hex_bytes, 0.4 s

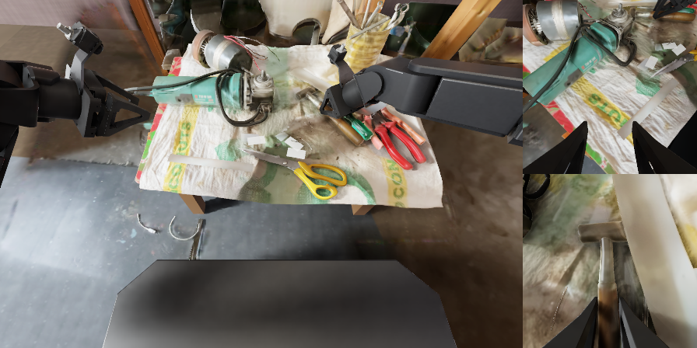R 158 416 425, -36 83 42, 85 10 52, 21. L -223 298 308, 59 65 48, 64 -1 -77, 43. Base. Camera 431, -1 87 50, 100 1 0

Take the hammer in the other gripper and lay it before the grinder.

72C5C16C78BD75573EFFF7E581F8197E37DA837903800800800
